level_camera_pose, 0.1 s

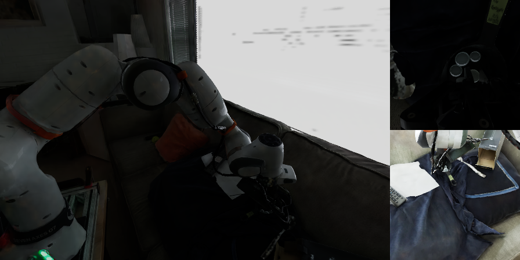R 281 627 560, 15 98 13, -60 -1 80, 17. Camera 738, -1 45 90, 100 2 0
R570657390515598513440499580017

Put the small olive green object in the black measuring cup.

R571657390516598513441499581000
